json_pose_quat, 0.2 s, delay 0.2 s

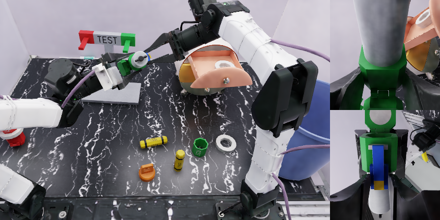R 313 -5 328, 4 85 -53, -52 -43 -73, 21. L 315 42 300, 36 -89 27, -52 -43 -73, 46. Camera -254 -10 708, 69 -6 -72, -2 -100 6
{"right": {"position": [0.313, -0.005, 0.328], "rotation": [0.472, -0.839, 0.245, 0.117], "gripper": 0.021}, "left": {"position": [0.315, 0.042, 0.300], "rotation": [0.127, 0.315, -0.517, 0.786], "gripper": 0.046}}

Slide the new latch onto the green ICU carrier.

{"right": {"position": [0.322, -0.004, 0.321], "rotation": [0.468, -0.840, 0.249, 0.111], "gripper": 0.000}, "left": {"position": [0.314, 0.041, 0.300], "rotation": [0.127, 0.313, -0.517, 0.786], "gripper": 0.035}}
